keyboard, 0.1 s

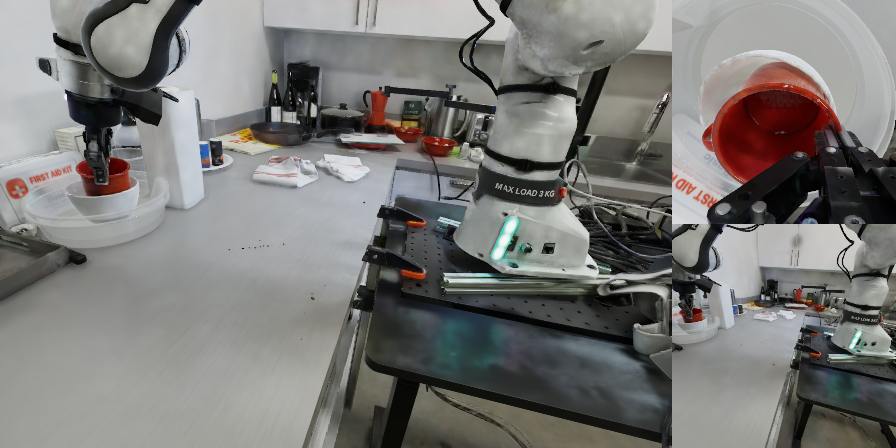R -434 237 597, -23 97 11, 37 19 -91, 5. Camera 373, 3 45 89, 100 -7 0

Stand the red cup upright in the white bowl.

> f2 x4
